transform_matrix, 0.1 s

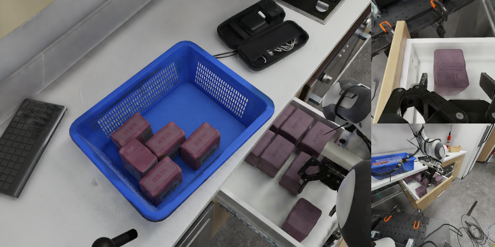R 414 -80 -37, -56 44 -70, 62 79 0, 81. Camera 146 204 851, 49 5 -87, 3 -100 -4
matrix: -0.551 0.618 -0.561 0.414 0.433 0.786 0.441 -0.080 0.713 0.000 -0.701 -0.037; gripper: 0.081

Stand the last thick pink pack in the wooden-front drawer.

matrix: -0.555 0.611 -0.564 0.413 0.434 0.791 0.431 -0.079 0.709 -0.005 -0.705 -0.042
